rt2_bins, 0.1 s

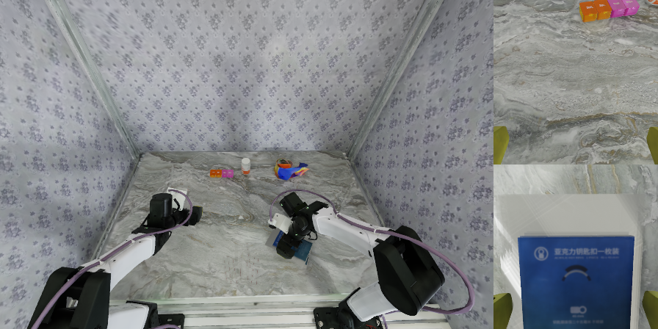R 245 -154 39, 9 14 -99, 84 -55 0, 90. L 366 236 98, 78 -19 -60, -24 -97 0, 92. Camera -76 25 811, 68 -3 -73, -3 -100 1

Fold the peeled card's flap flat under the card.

0 128 128 137 128 128 128 5 128 128 128 128 128 128 1
